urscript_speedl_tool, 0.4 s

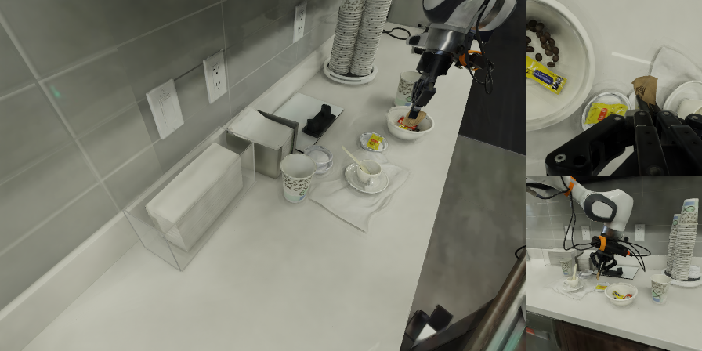R 439 473 684, -15 93 -33, -24 -36 -90, 5. Camera 606, 1 73 68, 100 -1 0

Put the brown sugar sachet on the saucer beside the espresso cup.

speedl(in_tool([-0.057, 0.085, 0.045, -0.23, -0.13, 0.36]), a=5)
rq_move(254)
